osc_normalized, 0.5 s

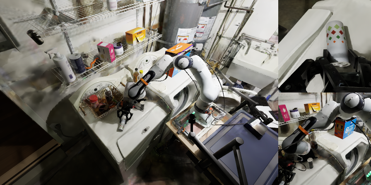R 300 627 9, -45 55 -71, 78 63 0, 41. Camera -208 868 988, 53 -42 -74, -60 -80 2

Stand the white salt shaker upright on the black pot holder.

[0.005, -0.362, 0.509, -0.327, -0.286, 0.133, 0.99]
